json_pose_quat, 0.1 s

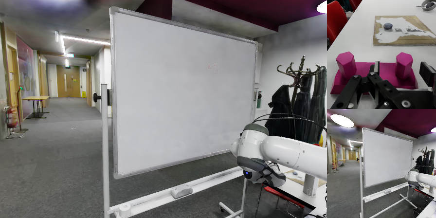R 412 -410 34, -9 -95 -30, -100 9 0, 70. Camera -128 861 652, 86 -50 -14, -50 -87 4
{"arm": {"position": [0.412, -0.410, 0.034], "rotation": [0.437, 0.543, -0.595, 0.400], "gripper": 0.070}}

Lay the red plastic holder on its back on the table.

{"arm": {"position": [0.410, -0.409, 0.036], "rotation": [0.440, 0.541, -0.596, 0.398]}}
